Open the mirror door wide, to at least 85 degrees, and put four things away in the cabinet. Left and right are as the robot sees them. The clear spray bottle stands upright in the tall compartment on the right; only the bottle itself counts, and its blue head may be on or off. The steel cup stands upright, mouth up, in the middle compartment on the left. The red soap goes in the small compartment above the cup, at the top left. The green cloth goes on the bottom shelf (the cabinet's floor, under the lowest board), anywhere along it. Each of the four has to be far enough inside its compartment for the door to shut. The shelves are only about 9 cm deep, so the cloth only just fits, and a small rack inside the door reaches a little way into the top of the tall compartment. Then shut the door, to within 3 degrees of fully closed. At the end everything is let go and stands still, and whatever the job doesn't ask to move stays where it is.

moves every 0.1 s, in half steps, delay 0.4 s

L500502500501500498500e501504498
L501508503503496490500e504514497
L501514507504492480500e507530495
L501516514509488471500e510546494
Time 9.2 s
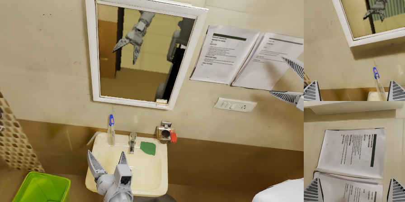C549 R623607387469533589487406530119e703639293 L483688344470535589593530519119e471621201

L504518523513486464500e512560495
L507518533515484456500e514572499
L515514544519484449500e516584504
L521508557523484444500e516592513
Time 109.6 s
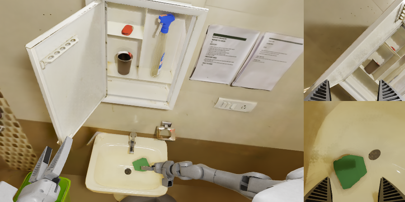C549 R543819388457582538411469467084e633699310 L451648328508510599571429501084e503654188

R540454460512504482487
R537454457511504481492
R532464463507504483492
R522474464505502487500
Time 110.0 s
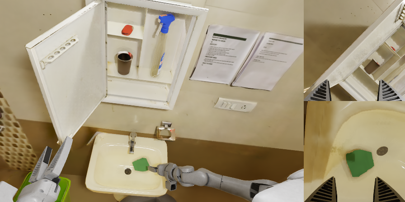C549 R551807385471582548406484470066e642700304 L451648328508510599571429501084e503654188

R514492474502500492500
R505506478
R504508484
R504508484
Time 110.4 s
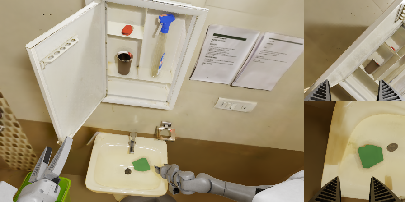C549 R557797381482581556404498473052e645699299 L451648328508510599571429501084e503654188

R504508484
R504506489
R501504494
R502502496
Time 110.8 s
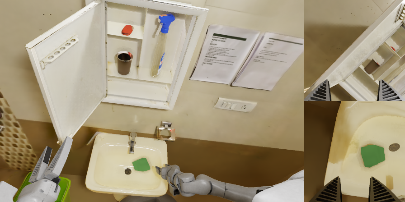C549 R558796379484581557404500473051e645699298 L451648328508510599571429501084e503654188

hold
hold
hold
hold
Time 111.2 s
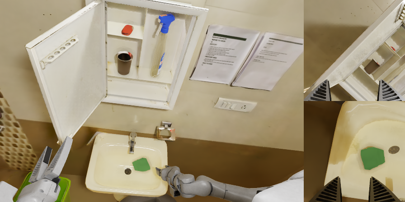C549 R558797378484581556404500473051e646699297 L451648328508510599571429501084e503654189

L503500504e496502503
L508496515503502499500e491512509
L518490535506508497500e478524520
L527482551511512497500e467536532
L537474566514514496500e460546544
L545468577513516498500e452552556
L557454588516520500500e443554571
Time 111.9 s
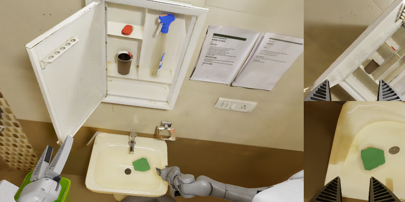C549 R559797378484581556404500472051e646699297 L452648330509509599570429500084e502656190

L571446596517522502500e436552584
L579438598516524504500e432546595
L591428600515526506500e426536607
L600422596514528512500e422522615
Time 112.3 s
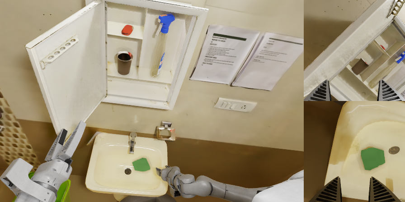C549 R559797378484581556404500472051e646699297 L461644344520500598567427487084e493665200

L609420589514528517500e422508622
L613420582512526520500e424492623
L615424574509524525500e426474624
L609430564507520529500e430456621
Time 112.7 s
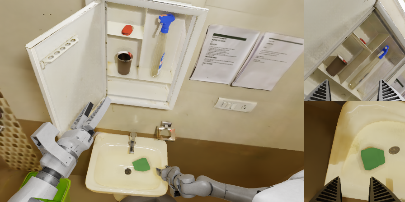C549 R559797378484581556404500472051e646699297 L479634364537492593564430469084e480673219

L602438555505518532500e436442613
L590448549503514536500e441428604
L574456545504508539500e449416590
L555462541504504539500e456410576
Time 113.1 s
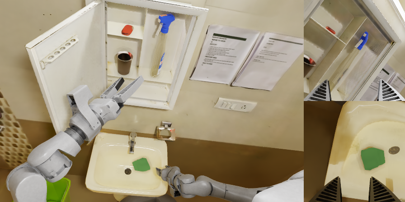C549 R559797378484581556404500472051e646699297 L503622381554494584566441453084e465671243

L536468538504500539500e466406563
L518472535504494539500e471406550
L501476532503492536500e477408538
L486478529502490533500e483410527
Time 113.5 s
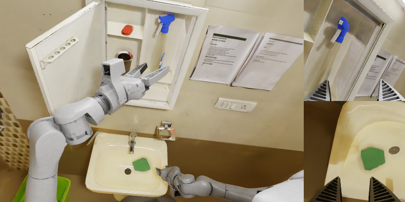C549 R559797378484581556404500472051e646699297 L522616392562509578573458447084e454657263

L474476527502486530500e487416516
L467476523504486527500e491426509
L460474519504486523500e495436502
L459480516503486520500e496446498
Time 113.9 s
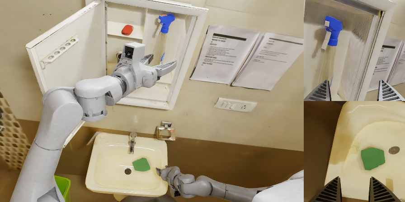C549 R559797378484581556404500472051e646699297 L526614400555524580583478449084e449640273

L465480510503490515500e497456496
L474484506501492510500e499468497
L481488506501494507500e499480497
L493492501e500490500
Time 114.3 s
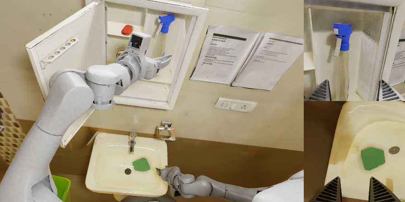C549 R559797378484581556404500472051e646699297 L520612405543533584590493457084e447626275

L496496498
hold
hold
hold
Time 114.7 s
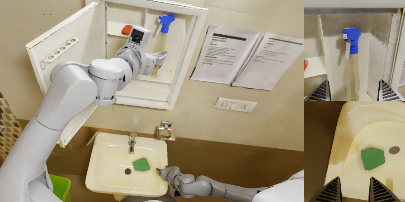C549 R559797378484581556404500472051e646699297 L516610406536534587592500461084e447621275

L504508514500500500493
L510518528500500500493
L515524535500500500486
L518522537501500498486e503498520
L519516540501500498486e504494523
L515504540503500499492
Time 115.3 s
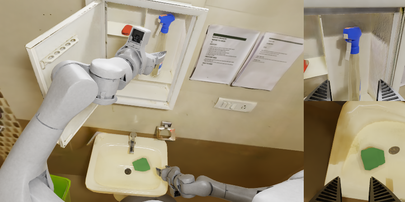C549 R559797378484581556404500472051e646699297 L516611408536535587592500462080e447621276

L518500542501500498495
L522500544
L521494545
L522496544e510488535
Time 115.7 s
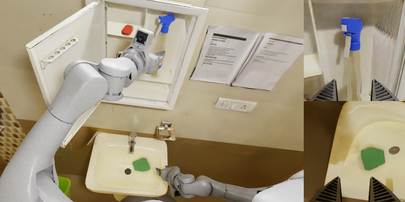C549 R559797378484581556404500472051e646699297 L519616415536535586592500462059e448621281

L521498541e509486530
L516488541
L518492535
L516494529
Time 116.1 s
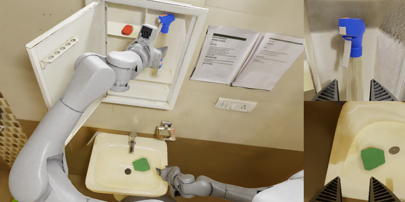C549 R559797378484581556404500472051e646699297 L522618424536536586592499462056e450622290

L513494526
L513494523
L510496515503502499493
L505496507503502499493
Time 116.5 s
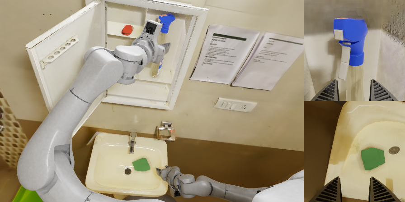C549 R559797378484581556404500472051e646699297 L525618431536535586592500462056e452620296

L503500504500500500486e499492497
L501500503500500500486e499492497
L497492501501500498486
L499496502501498498486
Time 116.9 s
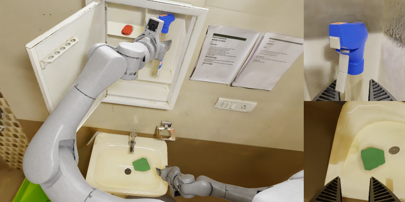C549 R559797378484581556404500472051e646699297 L527617434537535586592500461050e453619299

L499500502500498500486
L504500500500502500486
L504500500500502500486
L497500501500498500493
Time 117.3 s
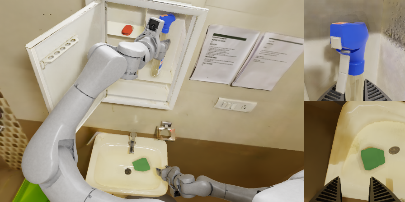C549 R559797378484581556404500472051e646699297 L527617434536535586592500461032e453619298

L497500501500498500493
L503500499500502500493
hold
L495492497
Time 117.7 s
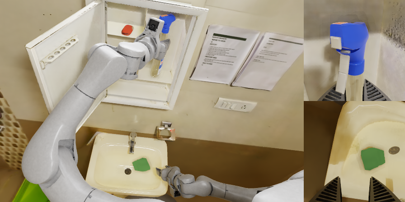C549 R559797378484581556404500472051e646699297 L527617435537535586592500461030e453619298

L498484492
L492484473
L482486458
L476498448
